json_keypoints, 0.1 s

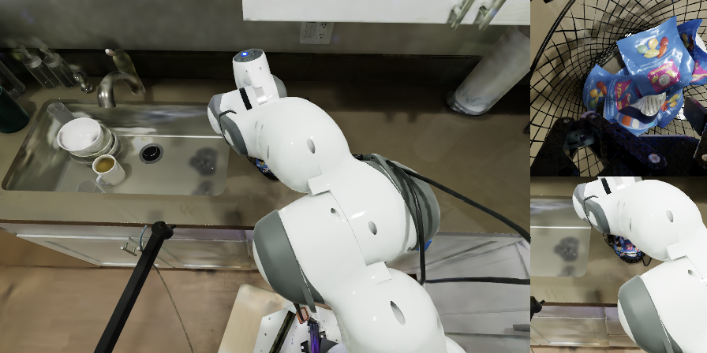R 526 367 44, -7 -19 -98, -95 32 0, 85. Camera 41 236 813, 45 14 -88, 29 -96 0
{"arm": {"points": [533.6, 389.6, 161.9, 575.3, 350.4, 44.1, 476.2, 384.2, 44.4]}}

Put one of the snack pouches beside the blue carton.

{"arm": {"points": [539.6, 390.1, 150.5, 581.6, 353.6, 31.9, 481.5, 386.1, 33.1]}}
